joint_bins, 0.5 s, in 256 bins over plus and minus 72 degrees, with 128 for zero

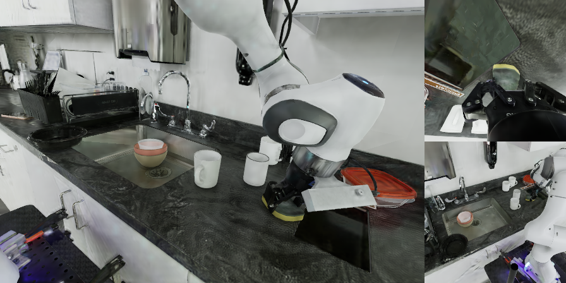R joints -47 30 4 -108 26 135 -111, 499 -392 155, 23 24 -94, -72 69 0, 63. Camera 14 -457 493, 80 48 -36, 54 -84 8

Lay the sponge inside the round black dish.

129 119 128 122 127 125 130 68
